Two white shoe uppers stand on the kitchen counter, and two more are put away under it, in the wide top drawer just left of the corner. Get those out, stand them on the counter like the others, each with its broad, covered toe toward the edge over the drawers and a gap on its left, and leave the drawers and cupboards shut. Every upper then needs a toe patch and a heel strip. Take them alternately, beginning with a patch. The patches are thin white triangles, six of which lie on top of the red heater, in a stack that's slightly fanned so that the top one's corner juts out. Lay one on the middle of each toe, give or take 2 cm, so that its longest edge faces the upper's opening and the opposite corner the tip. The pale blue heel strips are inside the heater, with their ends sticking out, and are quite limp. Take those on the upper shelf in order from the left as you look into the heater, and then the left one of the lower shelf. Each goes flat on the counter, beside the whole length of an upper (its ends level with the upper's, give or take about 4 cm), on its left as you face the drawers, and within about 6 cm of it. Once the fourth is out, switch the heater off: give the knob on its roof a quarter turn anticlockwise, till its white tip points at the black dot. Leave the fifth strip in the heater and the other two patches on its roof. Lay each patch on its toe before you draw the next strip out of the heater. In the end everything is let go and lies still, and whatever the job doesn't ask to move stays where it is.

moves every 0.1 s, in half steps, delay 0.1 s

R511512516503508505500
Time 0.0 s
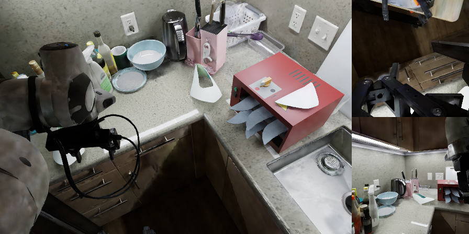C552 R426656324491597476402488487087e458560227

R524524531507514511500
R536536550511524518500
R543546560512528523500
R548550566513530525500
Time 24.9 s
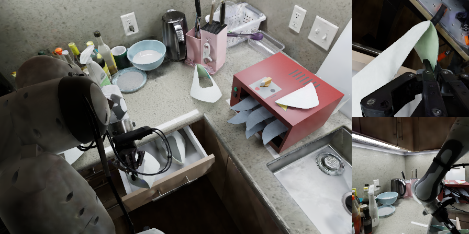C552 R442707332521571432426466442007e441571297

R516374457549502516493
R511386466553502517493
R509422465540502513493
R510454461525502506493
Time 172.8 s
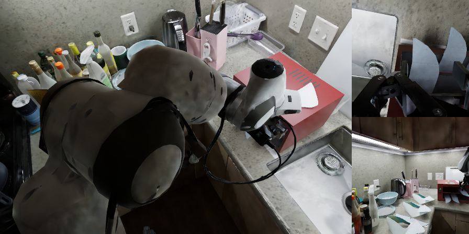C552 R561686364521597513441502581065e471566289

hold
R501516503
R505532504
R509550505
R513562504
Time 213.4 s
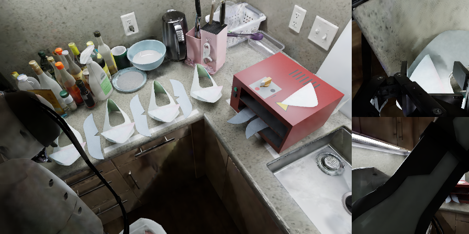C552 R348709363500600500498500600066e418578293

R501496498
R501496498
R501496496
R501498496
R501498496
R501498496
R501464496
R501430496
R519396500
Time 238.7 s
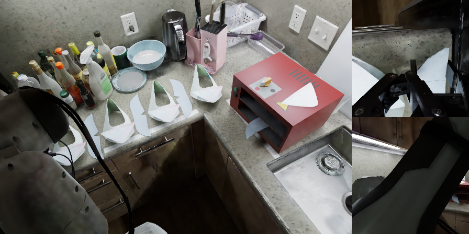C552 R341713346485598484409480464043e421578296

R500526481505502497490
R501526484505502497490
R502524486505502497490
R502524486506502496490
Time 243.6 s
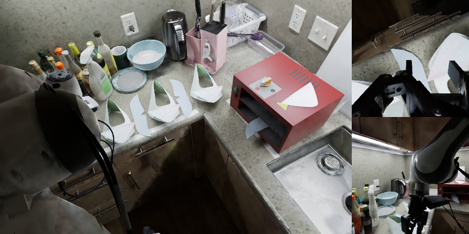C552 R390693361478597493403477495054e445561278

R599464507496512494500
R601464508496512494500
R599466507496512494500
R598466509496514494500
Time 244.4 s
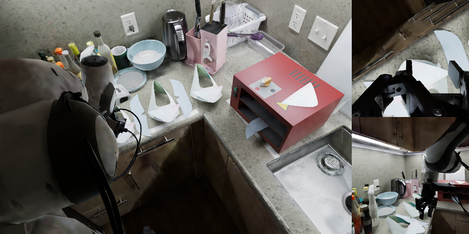C552 R418686368480598496403480512054e451559273

R596466510496514494500
R596466510496514494500
R594464514496514494500
R594464516496516494500
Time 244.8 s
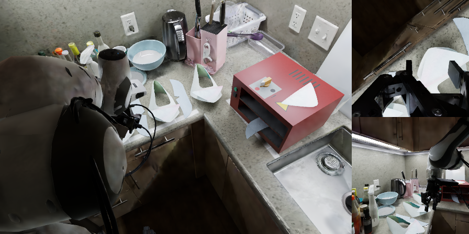C552 R432684371482598498404482520054e454558272

R593462518496516494500
R593464518494516494500
R593464518493516496500
R592464520493516496500
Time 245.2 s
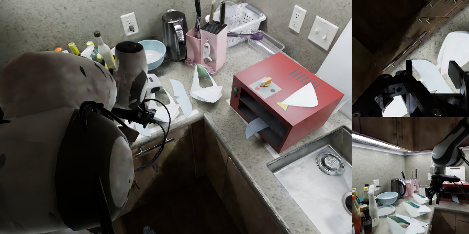C552 R446681375483599500405484527054e456558271

R594466522493516496500
R594468522494516494500
R595472525494518494500
R594474527492518493500
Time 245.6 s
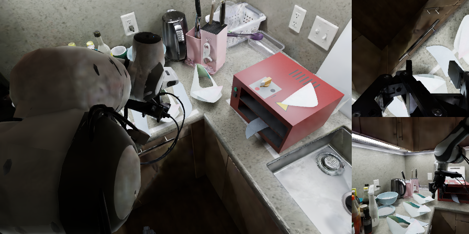C552 R460676379485599502408485535054e458558272

R594476527491518495500
R596476527491518495500
R596476527491518495500
R596476527491516495500
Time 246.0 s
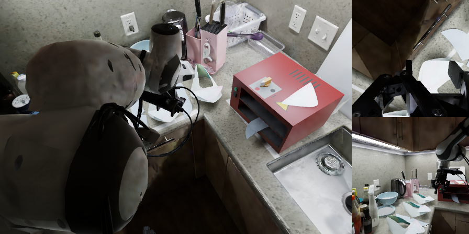C552 R474673382487599503411487543054e460559274

R596474529491516495500
R596474529491516495500
R598474530492518493500
R598476528492518493500
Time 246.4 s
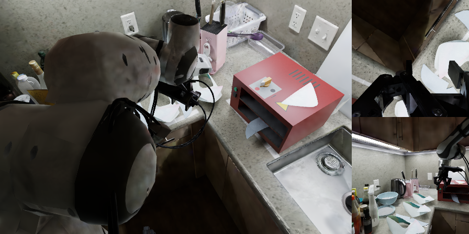C552 R487670386489599504415488551054e462560278

R598476528491518495500
R598476528491518495500
R598474528491518495500
R598474530491518495500
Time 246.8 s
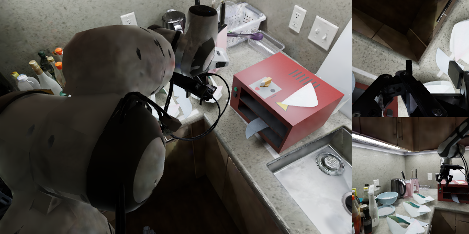C552 R501668390491599505419490558054e464562283

R598474530491518495500
R597474532493518496500
R597476532493518496500
R595478531492518498500
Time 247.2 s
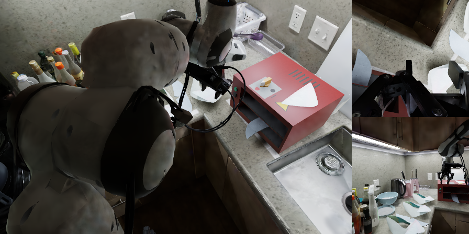C552 R515665394494600505424492565054e467565288

R595480531492518498500
R594480533492520498500
R594482535494520500500
R593484537494518500500
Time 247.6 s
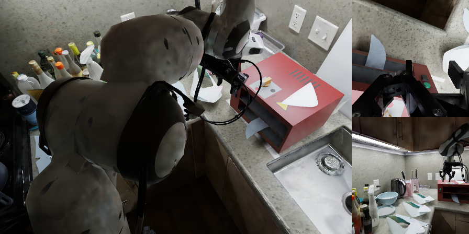C552 R529662397497600505430495571054e471569294

R593486537494518500494
R593488539494518498494
R593490539496518499493
R593492539496518499500
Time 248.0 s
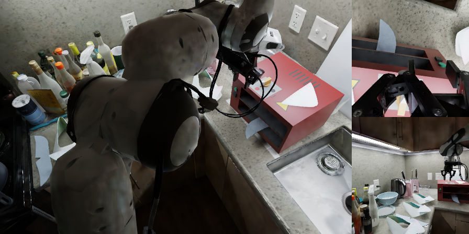C552 R542661401499600504435496576048e475574300

R593492539496518499495
R593492539494518498500
R568492531494514500500
R558502529494514500500
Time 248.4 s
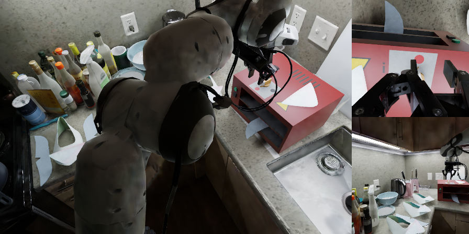C552 R557661405501600505442497582042e482583308

R550510529496512501500
R546512526496512501500
R534506519496508501500
R523510514496506501500
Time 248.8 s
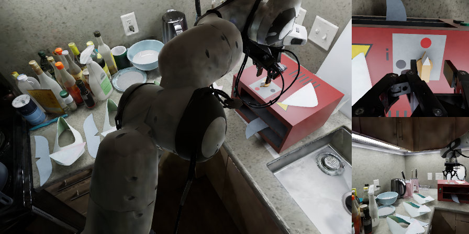C552 R564664408501600504447498585042e488591312

R511512512495504503500
R503512509495502503500
R502510507495502503500
R501508504495502503500
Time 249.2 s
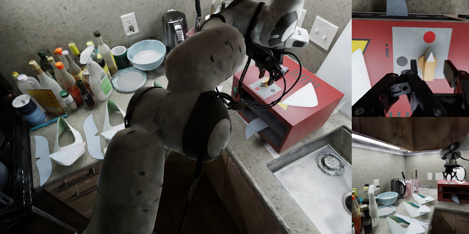C552 R566668409502600502448499585042e490595314

R501506504494502504500
R501506503494502504500
R501504504495502503500
R499500504
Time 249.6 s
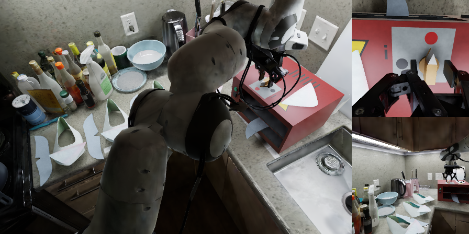C552 R567671409501600501447500585042e491598315

R497494503
R497490503
R497488503
R497488503
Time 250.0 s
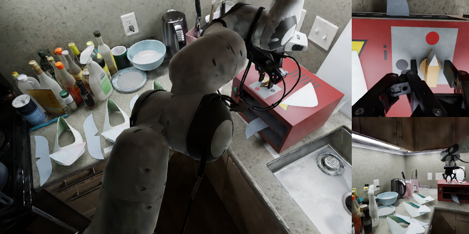C552 R567672409501600500447500585042e491599316

R499488504
R501492503
R502496501
hold
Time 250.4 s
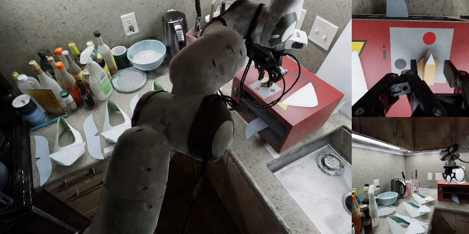C552 R567670410500600499448501585042e492600316

hold
hold
hold
hold
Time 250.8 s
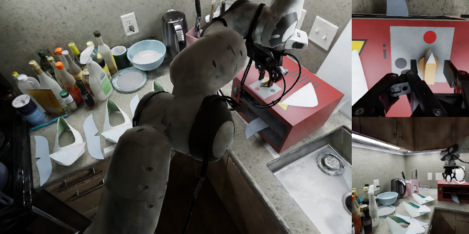C552 R567671410500600499448501586042e492600316

hold
R498498499500500500460
R498498499500500500460
R498498499500500500461
R498498499500500500470
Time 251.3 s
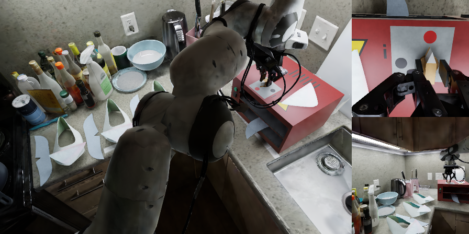C552 R567671410500600499448501586024e492600316

R498498499500500500480
R497500501502500501484
R497500501502500501484
R497500501502500501484
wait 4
R497500501502480501490
R497500501500460500490
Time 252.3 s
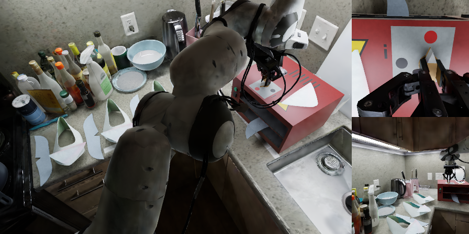C552 R567671409500600499448501585015e492600316

R497500501500428500490
R497500501500404500490
R497500501500380500490
R497500501500368500490
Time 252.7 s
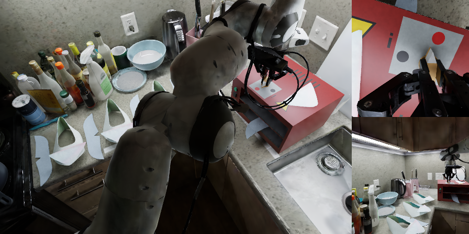C552 R567671409500600499427501568015e493600316

R497500501500360500490
R497500501500356500490
R497500501500366500490
R497500503499378502490
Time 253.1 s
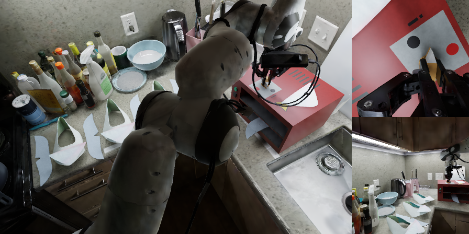C552 R568671409500600499400500499015e494600315

R496500501499404502490
R495500503500424500490
R496500501500450500490
R496500501500470500490
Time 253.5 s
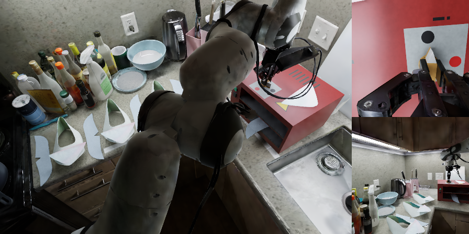C552 R568671409500600500411500454015e496600314

R496500501500484500490
R496500501500490500490
R496500501500492500490
R496500501500492500490
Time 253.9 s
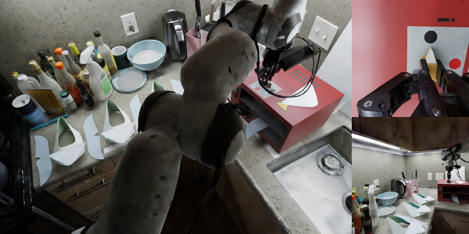C552 R569671409500600500414500448015e496600314

R496500501498494499490
R496500501
R496500501
R496500501
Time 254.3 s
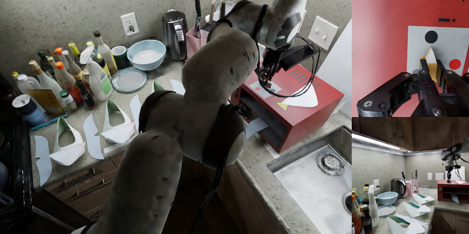C552 R569671409500600500416500446015e496600313

R496500501
R496500501
R496500501
R496500501499500502529
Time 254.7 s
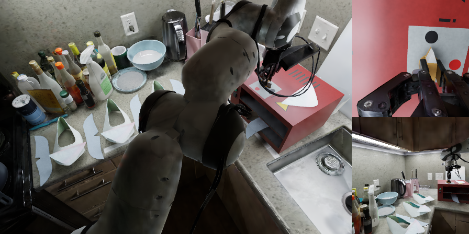C552 R569671409501600499416500446015e496600314

R496500501499500502529
R496500501499500502529
R508498494500502500520
R518496489499504497511
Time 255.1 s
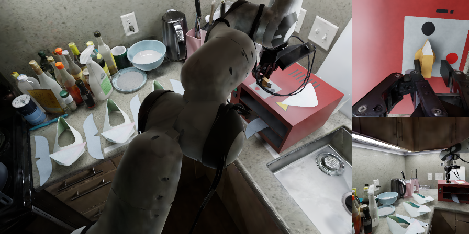C552 R566671411499600500417499444037e496600314

R520496490
R516498490
R509498497
hold
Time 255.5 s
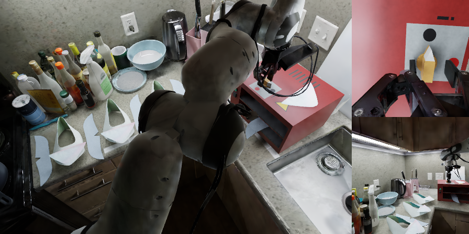C552 R568671409500600499417500445045e496600314

hold
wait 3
R497470501503502499500
R496438501505502497500
R482408484505508497500
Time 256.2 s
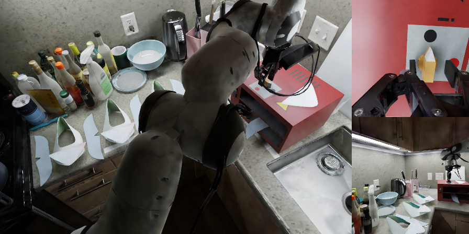C552 R568669410501600500416500445045e496599313

R467388466503516499500
R448390445500522500500
R432404430497526503500
R425418419496528505500
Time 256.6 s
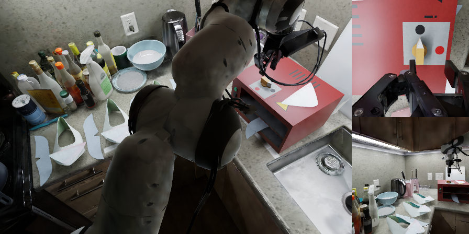C552 R565653407502600502413503451045e493591309

R422426411494528504500
R441456430495520503500
R460480449497512503500
R478504465497506501500
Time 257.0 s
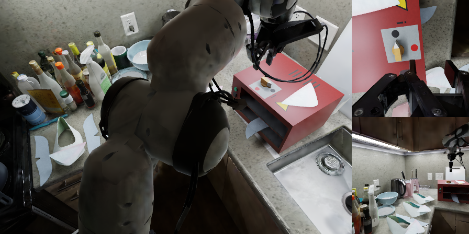C552 R556640399500600501407501462045e486579302

R490516478
R494518485
R497514491
R499508496
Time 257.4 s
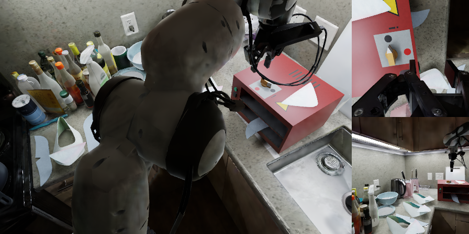C552 R554641396498600499407498464045e484577300

hold
hold
R503496499
hold
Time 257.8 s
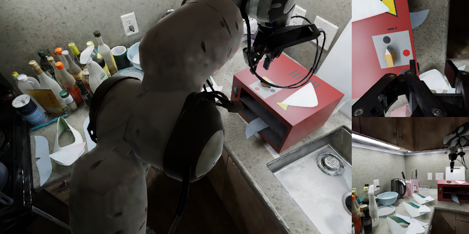C552 R554642395499600500407499464045e484576299

hold
hold
R503502503
R501502503
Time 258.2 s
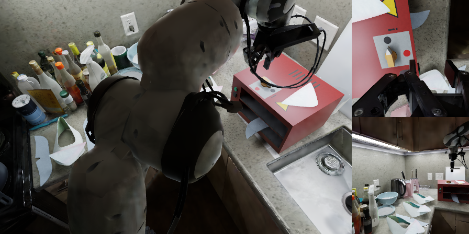C552 R554641395500600500407500464045e483575298

hold
hold
hold
hold
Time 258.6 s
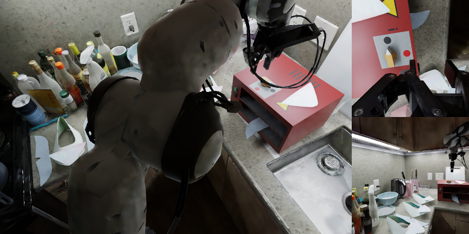C552 R554641395500600500407500464045e483575298

hold
hold
hold
hold
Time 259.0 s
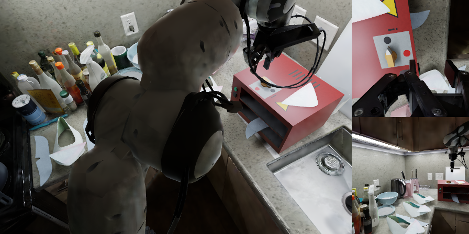C552 R554641395500600500407500464045e483575298

hold
hold
hold
hold
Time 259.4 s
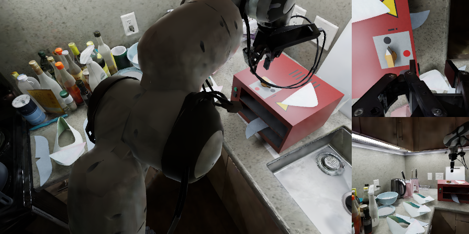C552 R554641395500600500407500464045e483575298

done
